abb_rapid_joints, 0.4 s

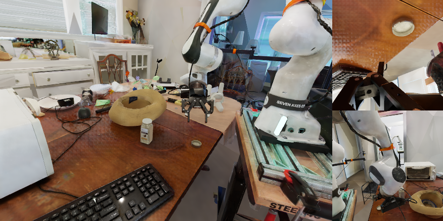R joints -59 24 39 -154 31 143 -150, 294 33 107, -19 64 -74, -98 -21 7, 71. Camera 264 665 421, 24 -88 -41, -95 -30 8
MoveAbsJ [-59.0,23.6,39.4,-154.1,31.4,142.9,-149.7], vmax, fine, tool0;
g_MoveTo 71.1;

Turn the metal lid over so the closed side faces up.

MoveAbsJ [-66.3,34.8,37.7,-147.3,23.0,137.3,-153.2], vmax, fine, tool0;
g_MoveTo 71.2;
